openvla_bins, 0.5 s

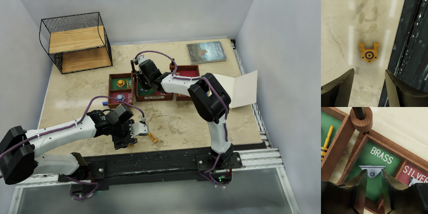R -81 -127 1004, -40 -25 88, 84 -49 24, 26. L -163 151 874, 33 39 86, 21 86 -47, 54. Camera 902, -1 -47 -88

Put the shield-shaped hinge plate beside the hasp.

130 133 139 128 129 129 74 128 128 128 128 128 128 157
